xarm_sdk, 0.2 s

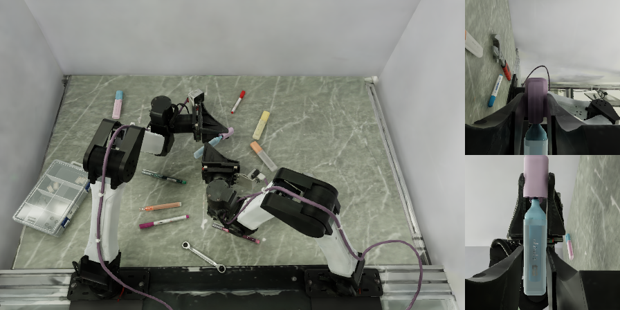R 340 48 128, 100 -6 -1, -1 -1 -100, 23. L 404 8 128, 5 -100 0, 2 0 100, 23. Camera -180 15 950, 52 -3 -85, -2 -100 3
right.set_servo_cartesian([340.0, 48.2, 128.0, -90.4, -0.5, -93.3])
right.set_gripper_position(224)
left.set_servo_cartesian([403.6, 8.3, 127.6, 89.8, 0.9, 3.1])
left.set_gripper_position(221)

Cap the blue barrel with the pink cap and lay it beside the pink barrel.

right.set_servo_cartesian([347.2, 40.4, 127.0, -90.4, -0.5, -94.5])
right.set_gripper_position(0)
left.set_servo_cartesian([403.6, 8.3, 127.6, 89.9, 0.9, 3.2])
left.set_gripper_position(0)
